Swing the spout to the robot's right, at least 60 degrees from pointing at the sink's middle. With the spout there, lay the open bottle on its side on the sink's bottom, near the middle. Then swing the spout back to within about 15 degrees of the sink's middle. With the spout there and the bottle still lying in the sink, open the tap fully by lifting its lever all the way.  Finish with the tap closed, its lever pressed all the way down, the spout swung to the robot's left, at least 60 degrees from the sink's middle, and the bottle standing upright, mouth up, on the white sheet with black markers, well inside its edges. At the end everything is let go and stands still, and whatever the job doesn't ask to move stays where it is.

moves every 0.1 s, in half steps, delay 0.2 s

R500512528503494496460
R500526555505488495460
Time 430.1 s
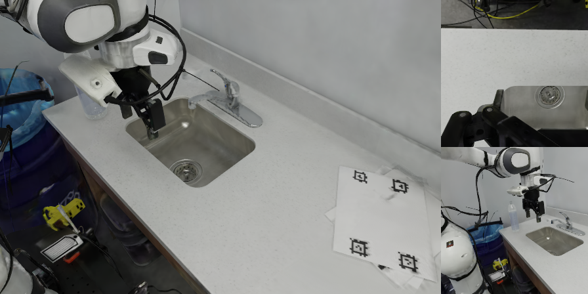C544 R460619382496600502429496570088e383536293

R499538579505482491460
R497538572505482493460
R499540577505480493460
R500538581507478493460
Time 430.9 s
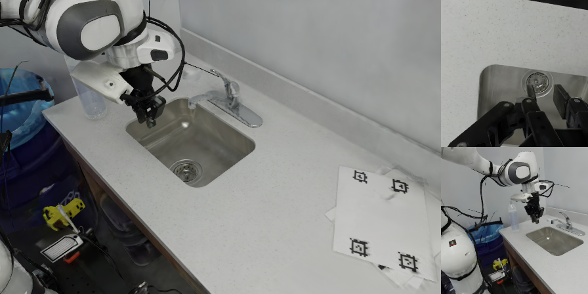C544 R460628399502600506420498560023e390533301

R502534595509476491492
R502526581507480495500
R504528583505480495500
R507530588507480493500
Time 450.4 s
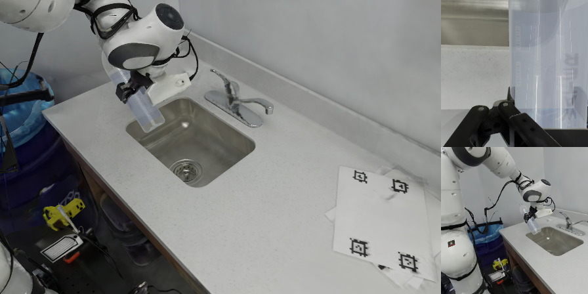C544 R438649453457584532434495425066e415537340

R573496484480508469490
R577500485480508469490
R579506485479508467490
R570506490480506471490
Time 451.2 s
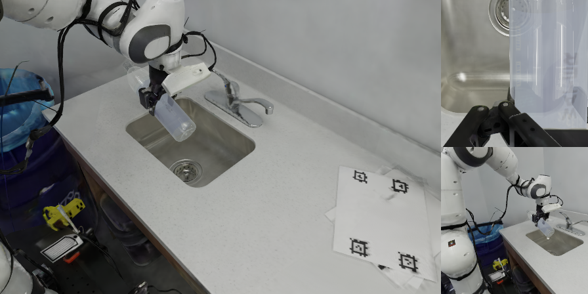C544 R460653442485598510430496428066e417538341

R557550498482504473490
R557560498482502473490
R543546508489502478490
R536554513493500481490
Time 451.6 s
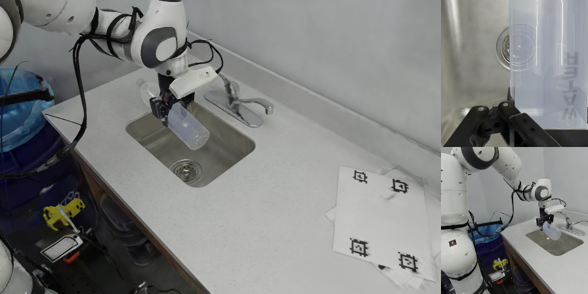C544 R470660437497600497429496430066e420541345

R534560517495500481490
R534572517495500479490
R525560520496500483490
R521566521498500486490
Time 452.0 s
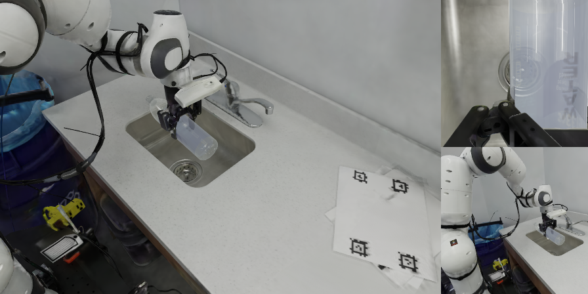C544 R476670434505599489428495431066e424544351

R517570525500498488490
R517578525502498486490
R513564524502498488490
R508570525503498490490
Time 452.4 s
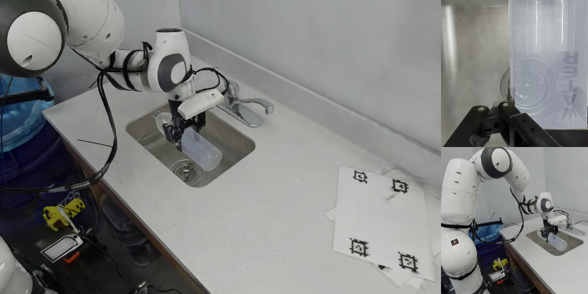C544 R479682433509598484427495432066e427549357

R504574527505498493490
R502582527507496493490
R502566527507496493490
R504568531507496493490
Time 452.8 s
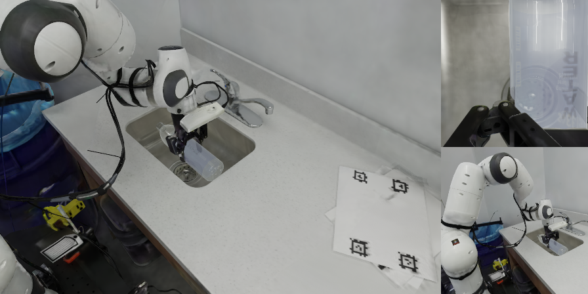C544 R480694433511598482427496432066e430555362

R507568535507498493490
R505560535507498495490
R502556531507498495490
R498540526507496495490
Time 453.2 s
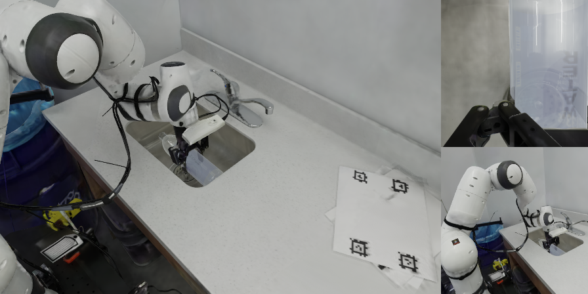C544 R481705433511598483427496432066e433561367

R497528524507496493490
R495512519507496493490
R493506517507496495490
R492506515507498495523
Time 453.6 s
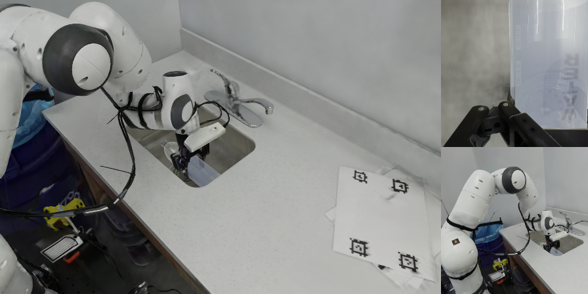C544 R481712434511598483427496432065e435566370

R492506515507498495523
R492506515507498495523
R490506515505496497515
R486508510505496497506
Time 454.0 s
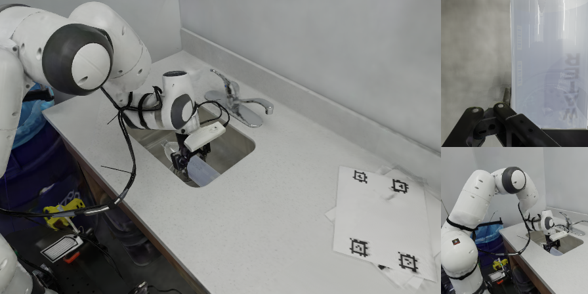C544 R482711434512598483427497432077e435566370

R485510506
R488510500
R491510495
R495508493
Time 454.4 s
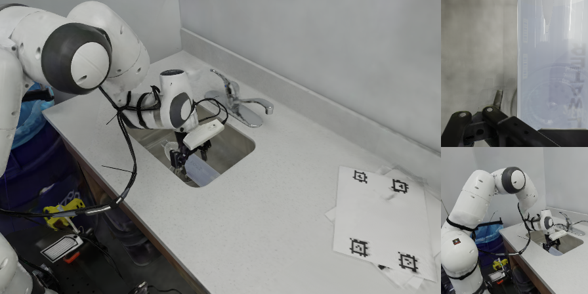C544 R481711437514598485428500431088e434566371

R499506494
hold
hold
R497466495
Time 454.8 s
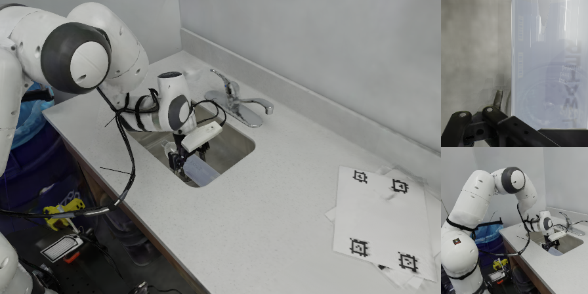C544 R480712436514598485428500430088e433565371

R492432489
R495384495
R496346497
R493320493
R487360490
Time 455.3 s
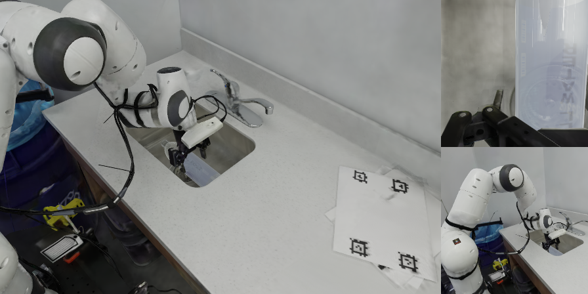C544 R481706437515598486428502431088e432562368

R480364483497498508500
R477366480497498510500
R477352480496498512500
R500342474498498512500
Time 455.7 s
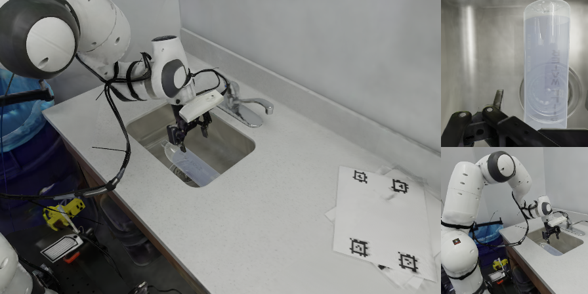C544 R483684438518597486427504431088e427552360

R525338469498498512500
R546342464499496510500
R556346466499496510500
R534394477500496512500
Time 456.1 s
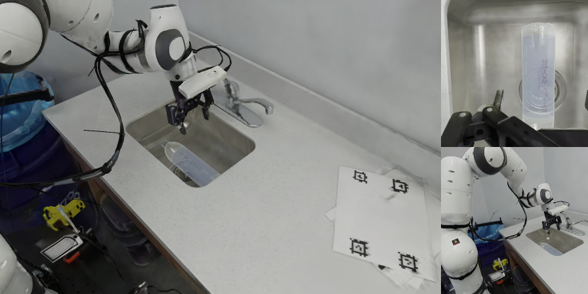C544 R486662435518597485427503432088e423545351

R510438489500496512500
R488476498498496512500
R479494503498496512500
R479498505498496512500
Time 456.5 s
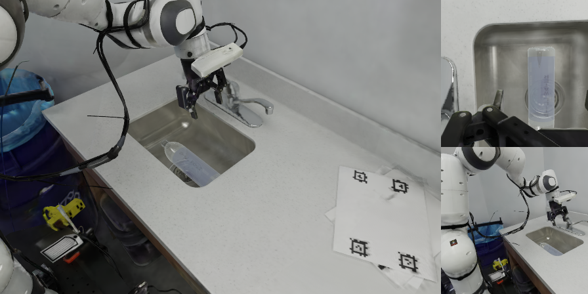C544 R494647431519597486427504432088e422541345

R479496505498496512500
R485496508499496510500
R493494507499496506500
R499496506
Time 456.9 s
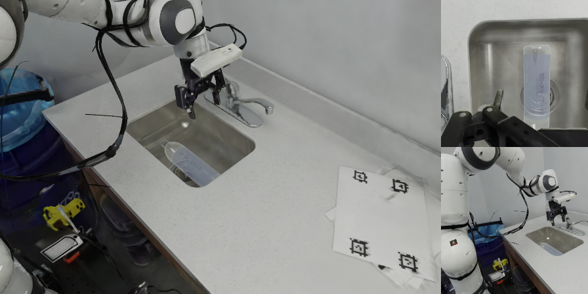C544 R492647431516598485427501431088e422541345

R503500505
R504502501
R504504501
hold
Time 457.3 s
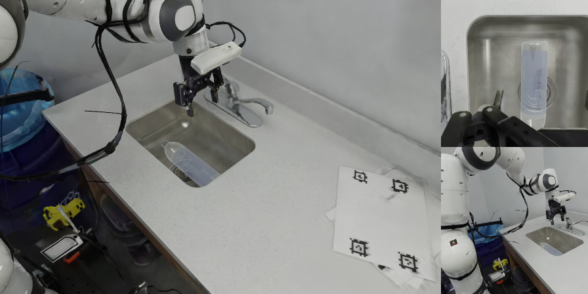C544 R491646431514598485428500430088e422541345

hold
hold
hold
hold
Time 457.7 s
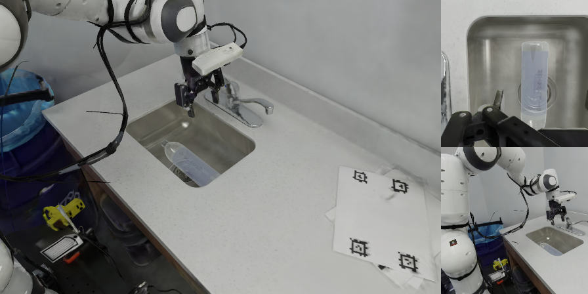C544 R492646432514598485428499430088e422541346

R526484502506502499460
R552472504512504500460
R576460507516506500460
R568466506514504500460
R573466511516504498460
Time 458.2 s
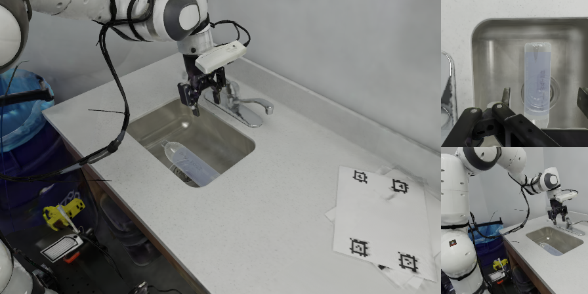C544 R495644432513598487427501431070e423541345

R575468515516504498460
R584466518518504499460
R572474517516504498464
R576474517516504498473
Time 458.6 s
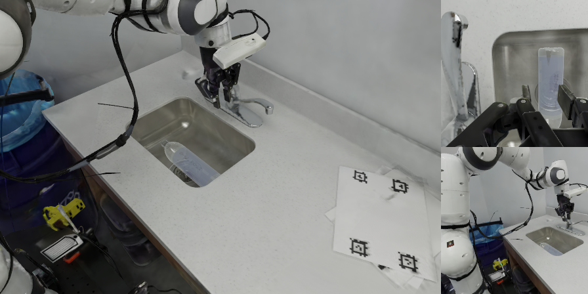C544 R505638432512599494426505433032e425542344

R580472518518504499483
R588466521518504499492
R574472517514504498500
R579478526512504498500
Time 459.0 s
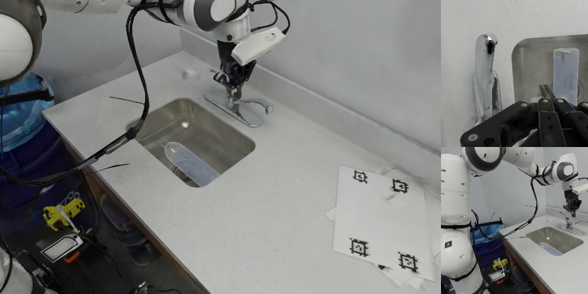C544 R516633433512599502424510436000e429543345

R582482534512504498500
R589484541512504500500
R574490533508502499500
R573500543
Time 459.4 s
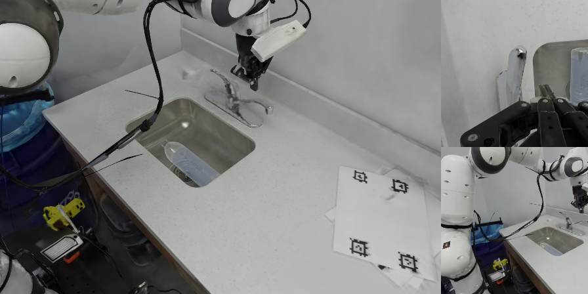C544 R526628436512599509423515439000e433546346

R571508555
R575512568
R564514560
R559538555
